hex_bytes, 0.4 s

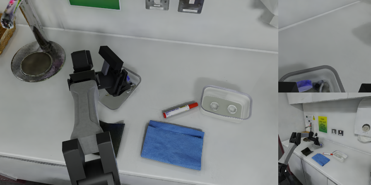R -47 697 440, 73 48 49, 60 -10 -79, 31. Camera 750, 0 86 50, 100 0 0

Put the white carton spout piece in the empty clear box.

7557C98688107FE7E9976
